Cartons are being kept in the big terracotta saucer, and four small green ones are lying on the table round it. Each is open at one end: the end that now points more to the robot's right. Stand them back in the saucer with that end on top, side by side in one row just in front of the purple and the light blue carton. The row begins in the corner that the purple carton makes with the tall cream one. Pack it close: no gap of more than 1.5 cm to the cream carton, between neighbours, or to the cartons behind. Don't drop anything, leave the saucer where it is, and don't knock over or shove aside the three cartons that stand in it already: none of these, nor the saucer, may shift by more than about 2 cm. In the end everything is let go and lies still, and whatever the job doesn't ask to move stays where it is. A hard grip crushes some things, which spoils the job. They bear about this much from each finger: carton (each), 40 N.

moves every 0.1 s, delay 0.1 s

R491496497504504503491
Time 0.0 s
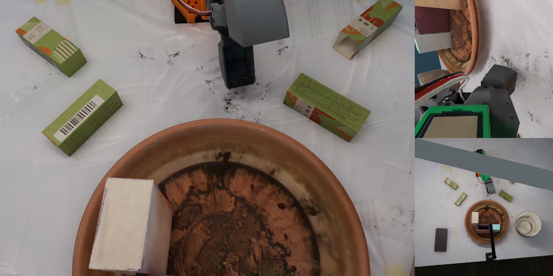C565 R510579298518567428488574566121

R483491494507507506491
R476491492511511508485
R473493492513512507490
R469494492513513506486
R467495493513514505490
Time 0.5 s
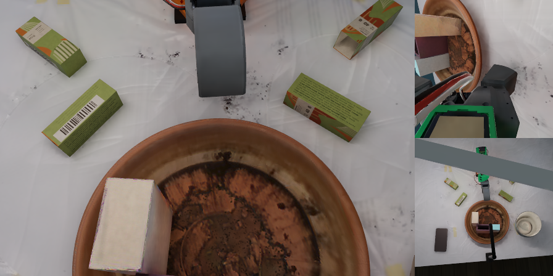C565 R499576296501578438495562578104

R465497496513515503487
R464497498513514502491
R463498501513514501488
R463499503512514500492
R476500502508509500495
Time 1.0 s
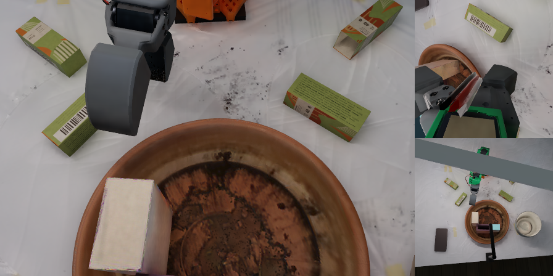C565 R481573296484589458515545588086

R476501505508508499491
R469501509510510498492
R475501508508509498495
R476501509507509498492
R470502513508510497493
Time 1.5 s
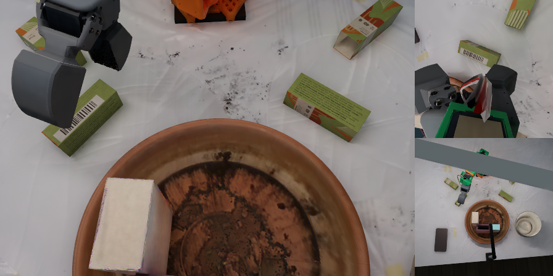C565 R469573300481594473532532589075

R473502513507509497495
R476503516507509496492
R473504520507510495493
R474504519507509495495
R476505521506509494492
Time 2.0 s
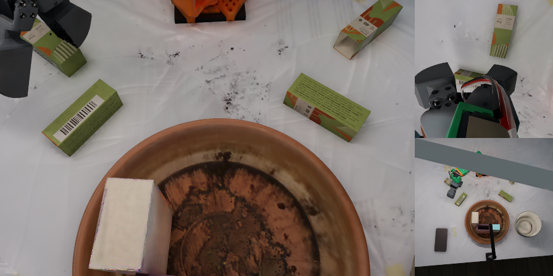C565 R456573310484598487550519584063

R476506525506509494493
R478506526505509494495
R486505517503506496500
R490507514502503496492
R491508514502502496492
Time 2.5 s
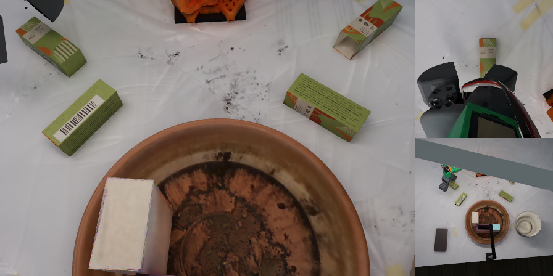C565 R447575321492600496563508577055

R492508514502503496495
R494506511502501497500
R495505509501501497500
R496505507
R495505507501500498500
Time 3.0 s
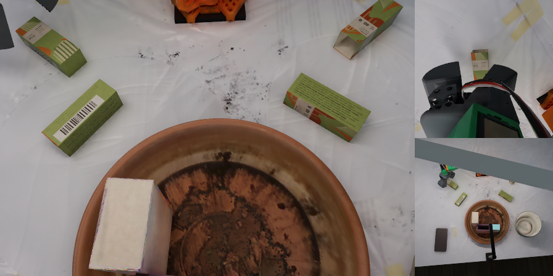C565 R445577327496600498567504574049

R496505507501500497500
R496505506
R496505506501500498500
R497504504
R498503501
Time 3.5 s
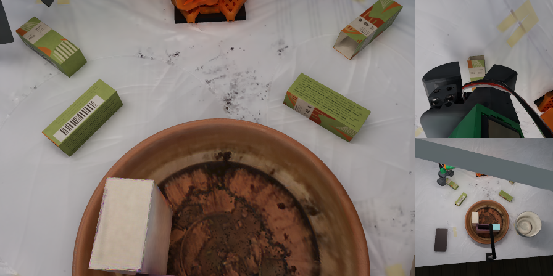C565 R443578330499600499568501573049

R499502500
R499503500
R499503500
R499503500
hold
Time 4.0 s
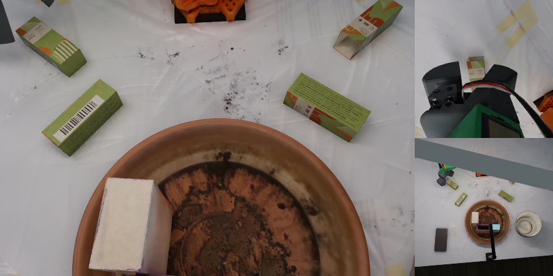C565 R443578330500600499568500573049

hold
hold
hold
hold
R500506496500501500500
R499512492500502501500
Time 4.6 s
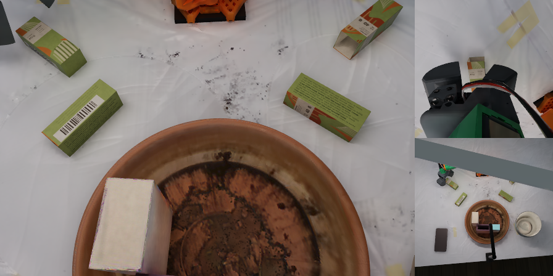C565 R443579330500600500568500574049

R500516493
R502517496
R503515498
R503512498
R502507498500501499469
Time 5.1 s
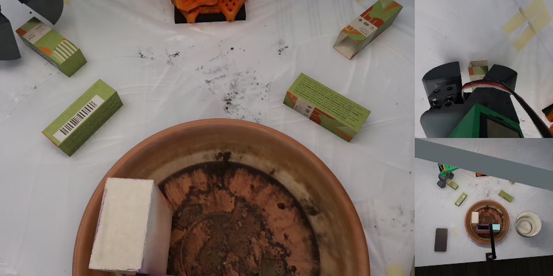C565 R442585329499600499568501573049

R502503498500501499469
R502501498500501499477
R502501498500501499490
R502501498500501499490
R502502498500500499490
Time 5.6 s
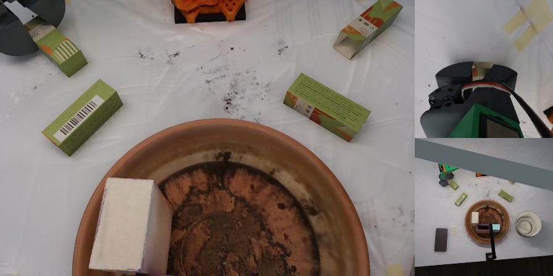C565 R442586329499600500569501572028

R501495498
R501488499
R500479499
R498471500
R497480500499501503490
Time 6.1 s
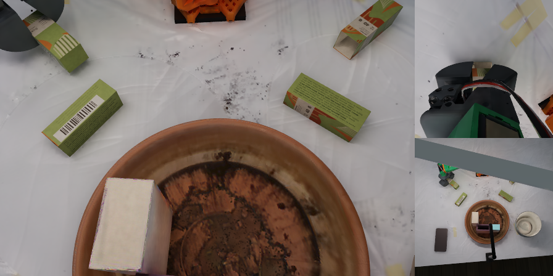C565 R444582328504600500569497573028

R496490500499501504490
R497494500499501503490
R497494499499500503490
R497494499499500503490
R498494500499501503490
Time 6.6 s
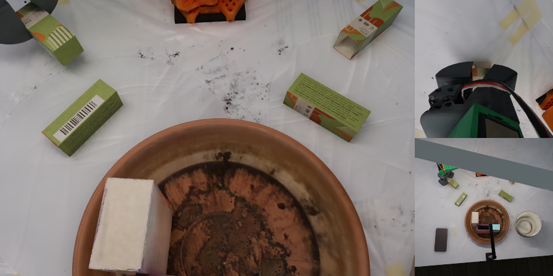C565 R443580328503600500569498573028

R498496500
R499496500
R499496500
R499497500
hold
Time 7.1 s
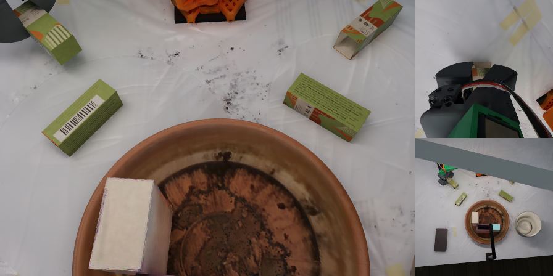C565 R443579328502600500569499572028

hold
hold
hold
hold
R501495494499492503490
R502489488498484507490
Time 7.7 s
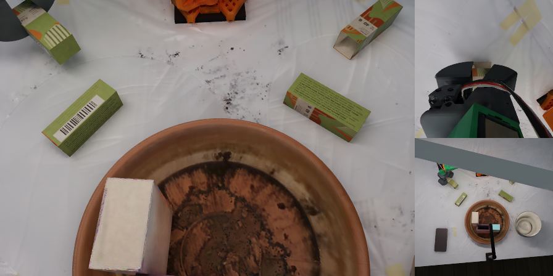C565 R443578328501600500569500573028

R505487482497480509490
R506487480497481509490
R508488479497481509490
R508489479497481509490
R509490480497481509490
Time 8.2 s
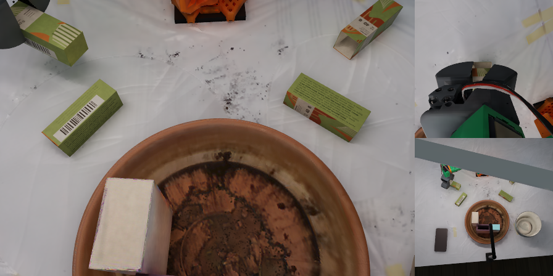C565 R446572319488599494543511589028

R509491480497481509490
R510490479496481509490
R511490479496481510490
R513491480496481510490
R513492481496481509490
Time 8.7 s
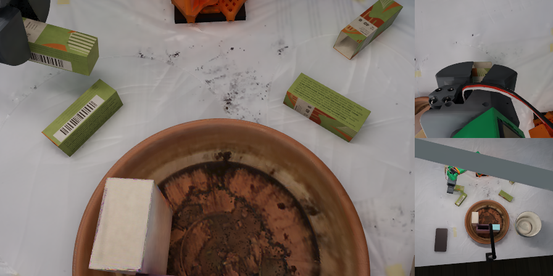C565 R450567309476595482511521597028

R513492482496481509490
R514492482495482509490
R515492482495482509490
R515492482495481509490
R516493482495481510490
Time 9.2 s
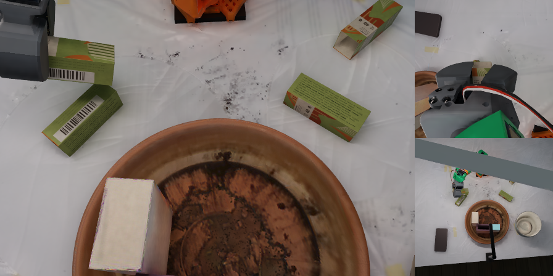C565 R457563300469589467478527594028

R517493483494481510490
R518493484494481510490
R519493484494481510490
R520494484494482509490
R519494485493482510490
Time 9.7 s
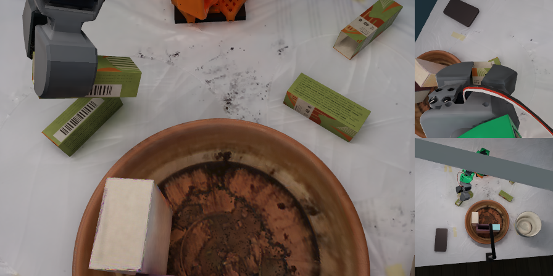C565 R465560291468580448445529579028

R519494486493482510490
R521494487493482510490
R521494488492483509490
R521495488492484509490
R521495488492483510490
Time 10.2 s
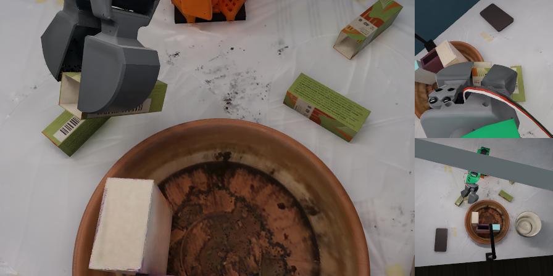C565 R475557284474567431421526555028

R522496489491483510490
R523496489490484510490
R523496489490484510490
R523497490490484510490
R523498490489485510490
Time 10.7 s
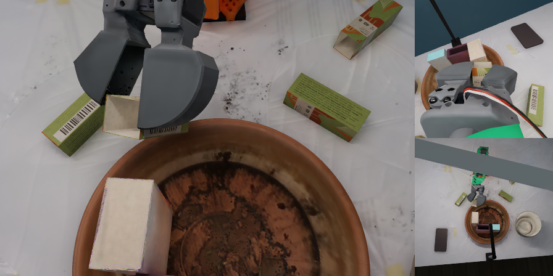C565 R486555278486551415405518527028

R523499490489485510490
R524500491489486510490
R523501491488487509490
R523505490488487510490
R523511488489488511490
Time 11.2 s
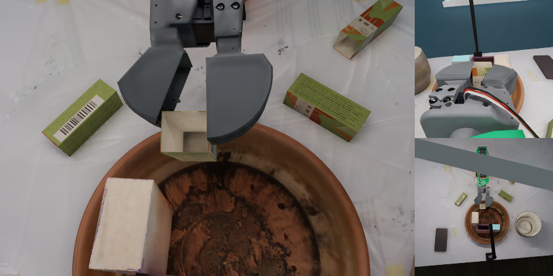C565 R497552272500526403400504501028

R522518487491490511490
R517521485492493510490
R512524485495495509490
R509524486496497509490
R507516490497498506490
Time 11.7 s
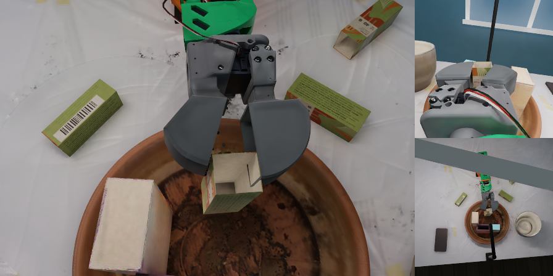C565 R504556265510506401401487489028

R502515493500500504490
R499512493500501504490
R497512493500501504490
R497512493500502504490
R496512494500502504490
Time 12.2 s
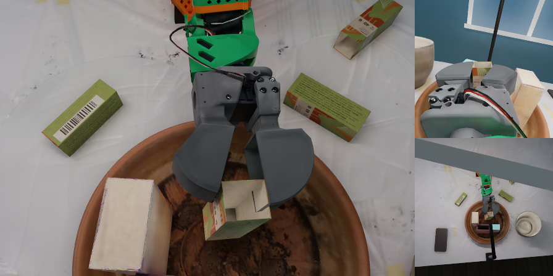C565 R505559262511501401402482489028

R496512494500502503490
R496512494500502503490
R497510496501501503490
R498508499502501502490
R498507500
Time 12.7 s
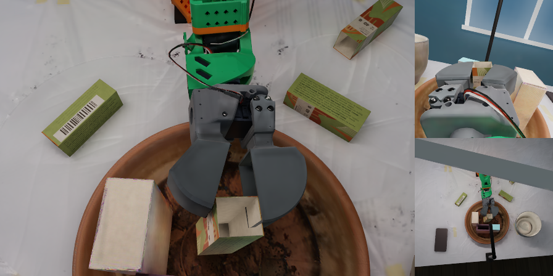C565 R504561260509499400403479491028

R498507500
R498507499
R499508499502501502490
R499505500
R499502500
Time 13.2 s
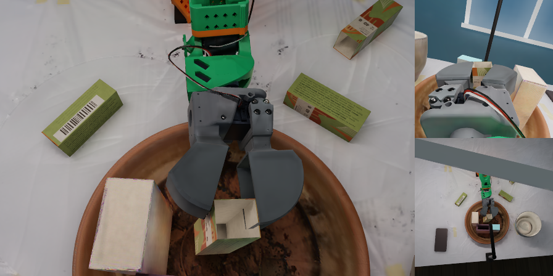C565 R504562259509500400403478492028

hold
hold
hold
hold
hold
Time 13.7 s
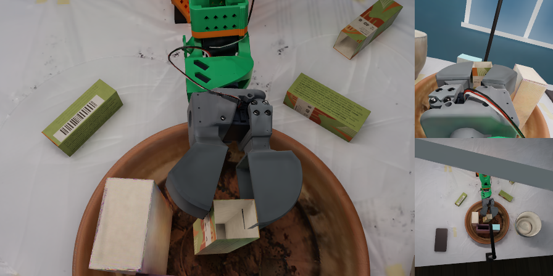C565 R503563259509500400403478492028

R500502497
R500504493501500499490
R499507491502501496490
R498508490502501494490
R497509493502501495490
R497507494501501497490
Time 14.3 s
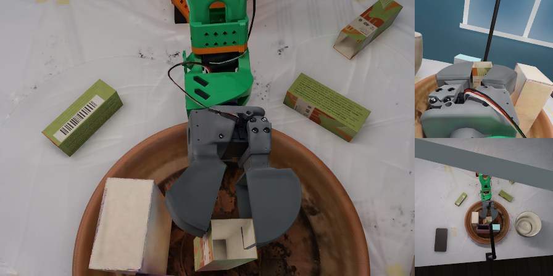C565 R503564256508499400402481493028

R498508497
R499508499
R500506500
R500502500501500499514
R500502501501500499506
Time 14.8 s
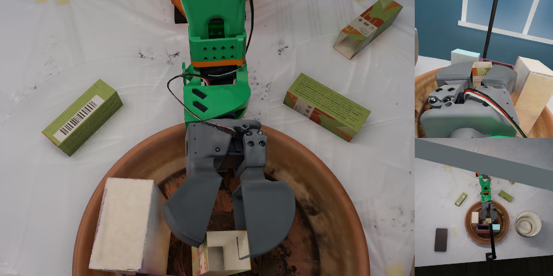C565 R502567255507500400402481494029

hold
hold
R500502501
hold
hold
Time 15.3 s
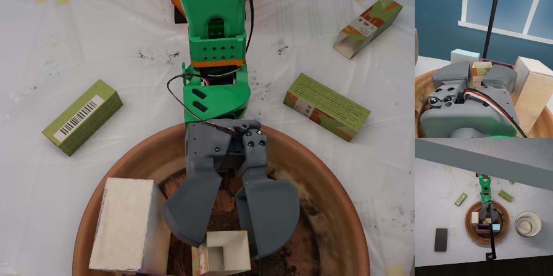C565 R502567255507500400402482494034

R500501503501500494500
R499500505502500488500
R499500506502500486500
R499497506501500486500
R500493503499500492500
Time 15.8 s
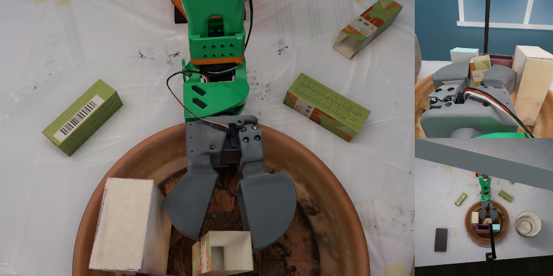C565 R502570256506504400400499494034

R500491500497500498500
R500491499497500499500
R501491499497500499500
R500491499497500500500
R500491499497500500500
R500494500
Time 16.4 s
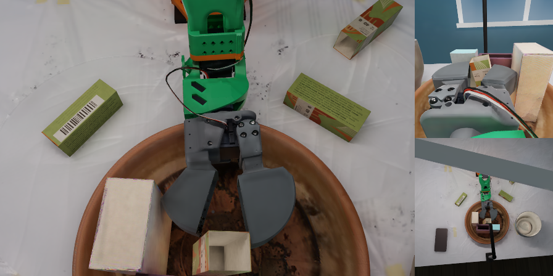C565 R502569257506503400400503494034

R501497500
R501499500
hold
hold
R499498505499500500507
R499498511500500500507
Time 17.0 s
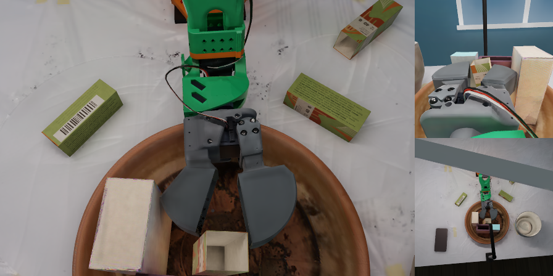C565 R502568257506502400400503494035

R492489521503502500506
R485480530505505499500
R476483528509509499500
R471490523512511499500
R481493513506508499500
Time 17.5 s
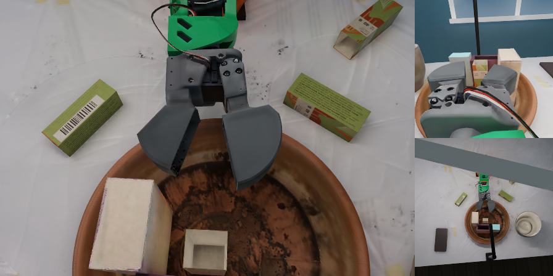C565 R495563269498513401400505502041

R482496509506508499500
R477503512513510498500
R473503513514512498500
R475503511514512497500
R476504510514512496500
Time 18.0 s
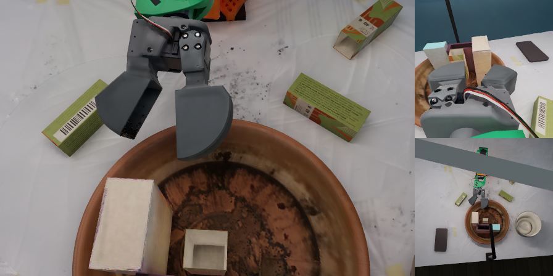C565 R485565276483536408402505520041

R476502509513511496500
R477504508514511496500
R478505508514511495500
R479509508516510494500
R481514509518510493500
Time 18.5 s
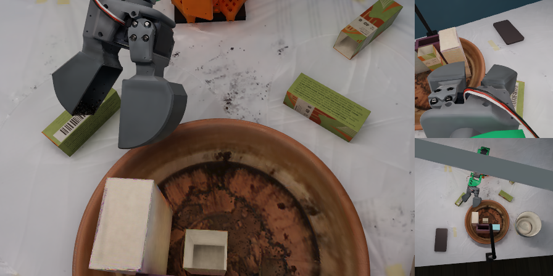C565 R474565281471556423408506539041

R482515509518509492500
R483515509518509491500
R483516508519509490500
R484516508519509490500
R485516507519508490500
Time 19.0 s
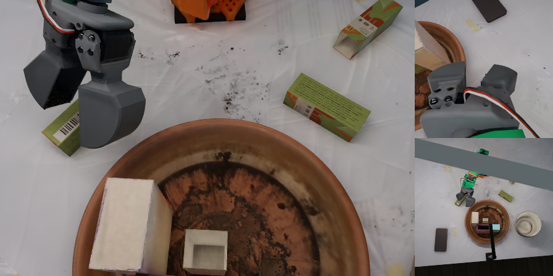C565 R465569286470579446416505555041

R486516507518508489500
R487516507518507489500
R489516506517506489500
R493513504513504492500
R494512503511503492500
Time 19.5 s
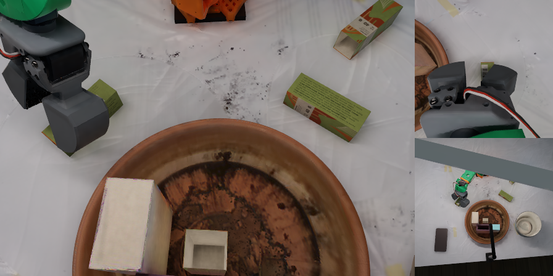C565 R459573289480593471424504564041

R494512503512503492500
R494513503512503492500
R496511503509503493500
R496511503510503493500
R495512503512503491500
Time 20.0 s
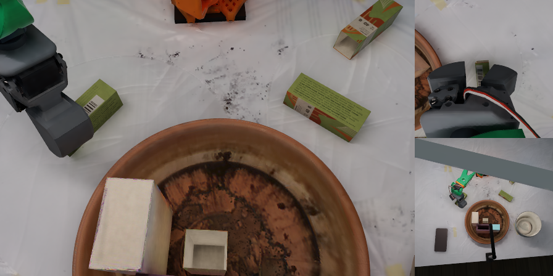C565 R456575289489598484427502568041

R497512502509502493500
R499511502505501496500
R500508503503501497500
R501508502503501498500
R501508502503501498500
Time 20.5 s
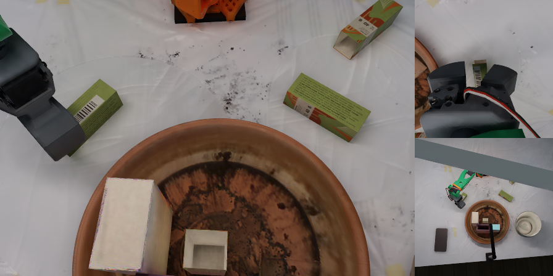C565 R455576290494599491428502569041

R501508502503500498500
R500506502502500498500
R500503501
hold
hold
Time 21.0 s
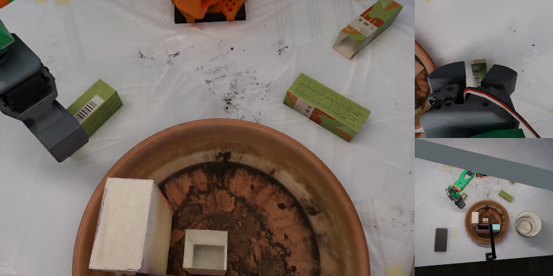C565 R455578290496600493428502570041

hold
R504507499503498498500
R508513497505496496500
R507516498505496496500
R504516498503497498500
R502512499
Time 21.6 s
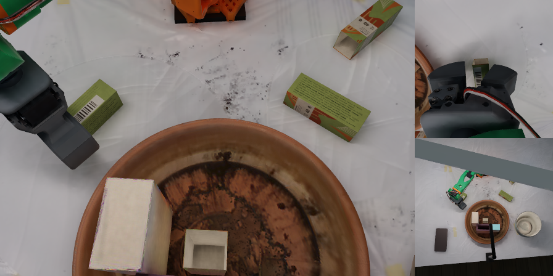C565 R457582290500600499427501569041

R502509499
R502506499500499500473
R502502499500498500473
R502500499500498500480
R502501499500499500490
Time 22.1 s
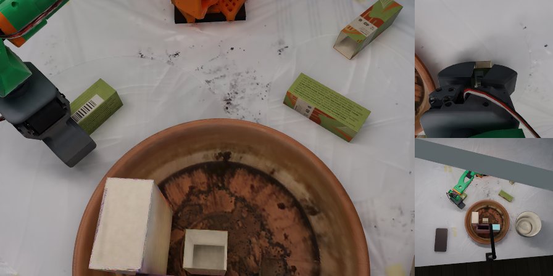C565 R457585290500600499427501569025

R502501499500499500490
R502501499500499500490
R501494500
R501487499499499501490
R500477498495499503490
R498469497492500505490
R497473496492500505490
R498485497495500503490
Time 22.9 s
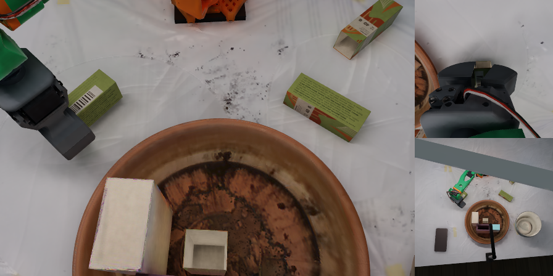C565 R458581290500600498427501568025

R498490498496500503490
R498491498497500502490
R498490497496500503490
R498492498497500502490
R498493498497500502490
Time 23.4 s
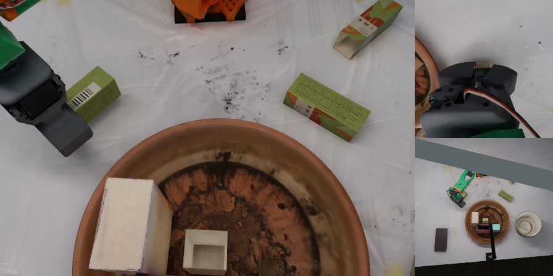C565 R458579290498600497427501568025

R499496499
R499497499
hold
hold
hold
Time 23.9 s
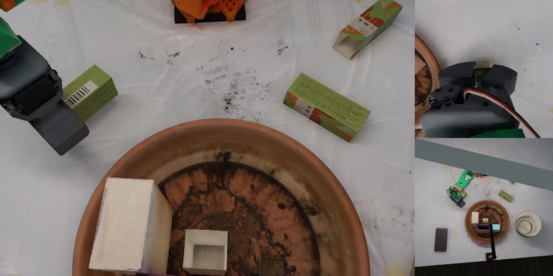C565 R457578290497600495427501568025

R510493501497493502490
R520485502493487505490
R525481499490484507490
R525482497488485507490
R525483494487485507490
R524484493487485507490
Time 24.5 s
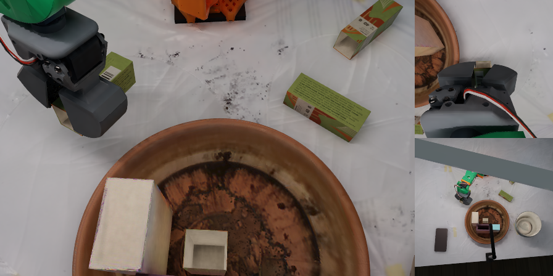C565 R467570289490597480414501550025

R524486492487485507490
R523486492487485506490
R523487492487485506490
R522488492486485506490
R522489492486485505490
